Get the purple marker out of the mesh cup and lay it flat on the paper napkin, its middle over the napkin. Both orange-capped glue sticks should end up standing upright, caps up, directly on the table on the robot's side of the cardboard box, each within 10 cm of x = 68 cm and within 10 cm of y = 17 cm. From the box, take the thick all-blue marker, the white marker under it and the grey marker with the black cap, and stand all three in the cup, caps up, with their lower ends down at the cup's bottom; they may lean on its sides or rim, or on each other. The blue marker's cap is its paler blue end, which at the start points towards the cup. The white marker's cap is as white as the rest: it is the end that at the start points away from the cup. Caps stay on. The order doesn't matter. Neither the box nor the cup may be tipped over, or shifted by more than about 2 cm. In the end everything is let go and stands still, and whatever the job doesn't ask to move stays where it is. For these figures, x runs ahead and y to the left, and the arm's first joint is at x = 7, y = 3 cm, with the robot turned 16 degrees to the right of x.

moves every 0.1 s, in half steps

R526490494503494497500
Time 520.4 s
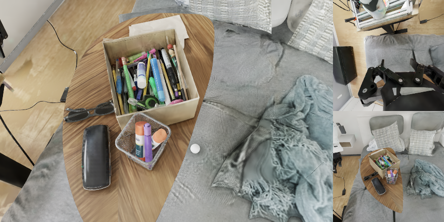C563 R392634343483596478532526591089e289538338

R552480485507488495500
R577468477508484492500
R595460469510480492500
R602460468510480492500
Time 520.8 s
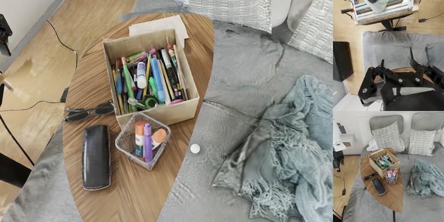C563 R399631341488597481528522593089e291538337

R604460469510478492500
R604462469510478492500
R604462469508478492500
R604462469507478491500
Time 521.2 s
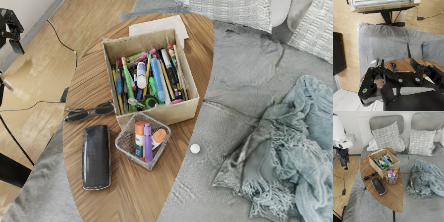C563 R412626337494599485520516597089e298537335

R606464469507476491500
R606464469507476491500
R608466468506476489500
R610468467506476489500
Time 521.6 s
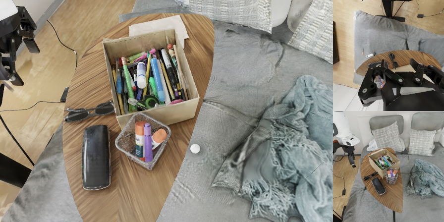C563 R427621333502599489509511599089e307537332

R608472468506476489500
R609474465506476489500
R611476464505476487500
R612476466504476488500
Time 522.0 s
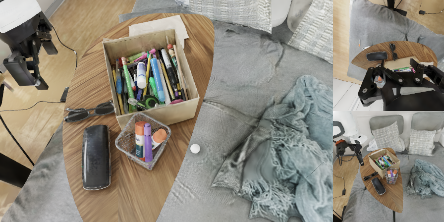C563 R440617329509599493499507600089e315538329

R612480466504476488500
R612482468504476488500
R612482466504476488500
R610484467504478488500
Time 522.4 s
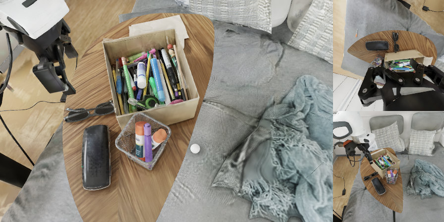C563 R454615325515599496488506599089e324541326

R604484469504478488500
R593486474504480488500
R580488478502484490500
R562488483503488492500
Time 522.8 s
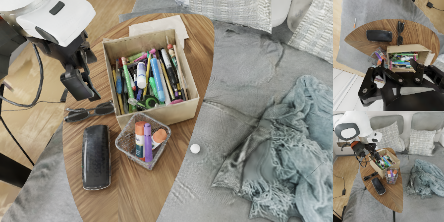C563 R465615322520598499480505598089e331543323

R553488487501490493500
R547488487501490493500
R543488489501490493500
R538490488501492493500
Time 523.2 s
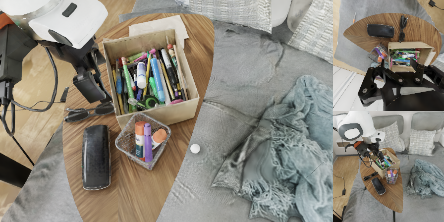C563 R470614321522597500477505597089e335545322

R537490489502492495500
R535492490502492495500
R535492490502492495500
R531492491502494495500
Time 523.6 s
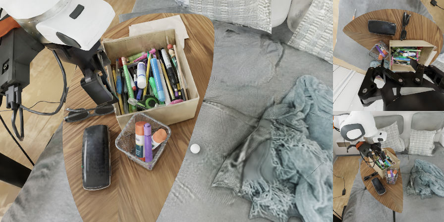C563 R473614319524597501475506597089e337546321

R526492494502496495500
R519492494
R516492496
R514492496
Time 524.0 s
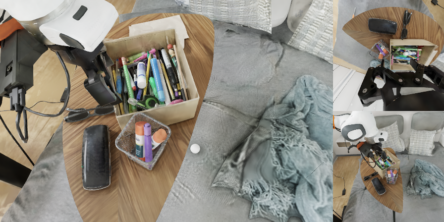C563 R474614319525597501474506596089e338546321

R514492496
R512494497
R508496499
R504500500
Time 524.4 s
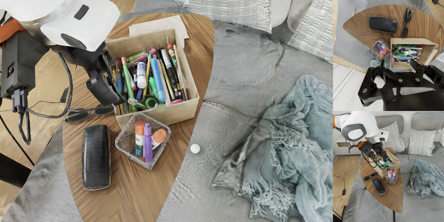C563 R476613319526597502473506596089e338547321

hold
hold
hold
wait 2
R501502497496492502460
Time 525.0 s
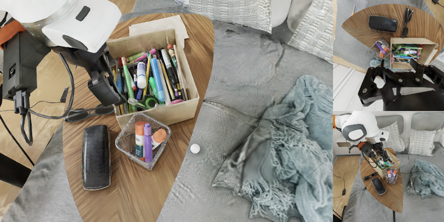C563 R476613319526597502473505596087e339547320

R505504496491482504460
R511506491487470505460
R516510487482462508460
R517514484479458511460
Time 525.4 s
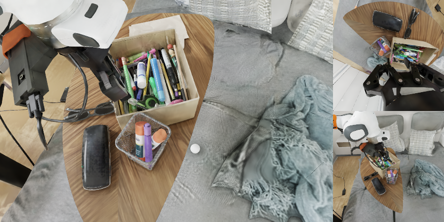C563 R478613318526597502462509592055e340548320

R516514482476456514468
R516514482476454514478
R518512482476454514489
R518512482476454514500
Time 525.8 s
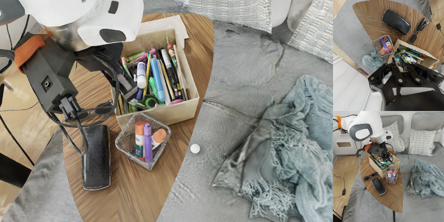C563 R481616316521598497439516578022e346552319

R520510481478454516500
R520510481478452516500
R520510481478452516500
R520512481479454517500
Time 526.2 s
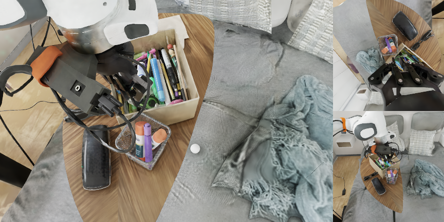C563 R483618313517598493421518559023e352556318

R520514481479454517500
R521516483479454517500
R522520480479454517500
R519528479482456518500
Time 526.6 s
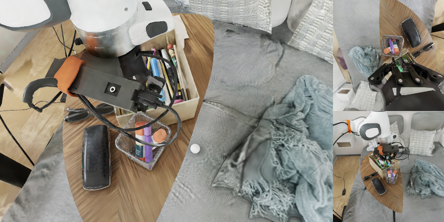C563 R486620311513598489409517539023e357561318

R518532480484460518500
R513526484486470514500
R509524485489480511500
R504518488491488510500
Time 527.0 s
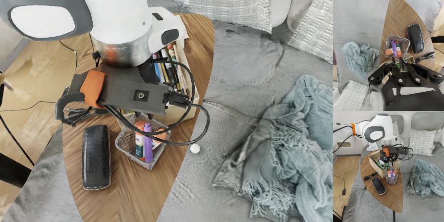C563 R488626309509599486403512521023e363567318

R500514489490492508500
R498512490492494508500
R497512493492494508500
R494512492492494508500
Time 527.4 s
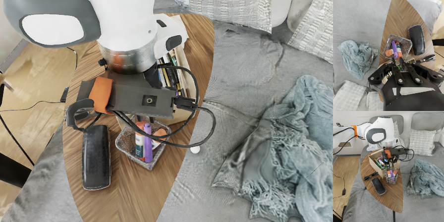C563 R489630309507599485402510517023e365569318

R494512492492494506500
R494508492492496506500
R495504493493498505500
R496498495493500503500
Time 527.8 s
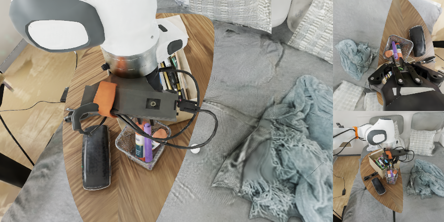C563 R489632308506599485401509514023e365570318

R496496495493500503500
R496494495493500503500
R496494495494500502500
R495494498
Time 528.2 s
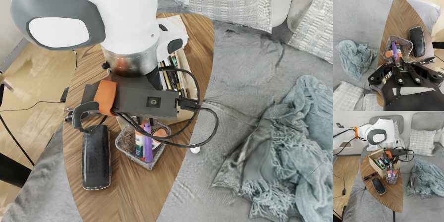C563 R489631308506598483401508513023e365570318

R497496497
hold
hold
hold
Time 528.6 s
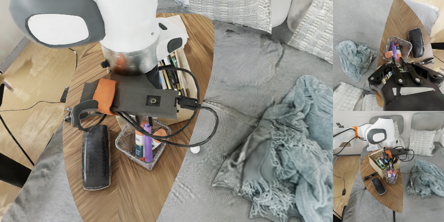C563 R488631307505598482401508513023e365570318

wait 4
R497510499500498500500
R497520497502492499500
R498526494502492499500
R498530494502492499500
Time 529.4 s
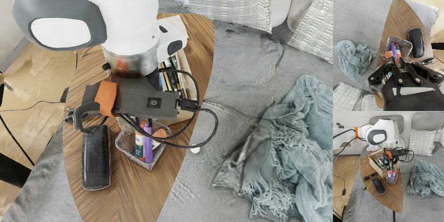C563 R488633307504598482401507513023e366571318

R501530493501492497500
R503528492501494497500
R503526492501494497500
R503524492501494497500
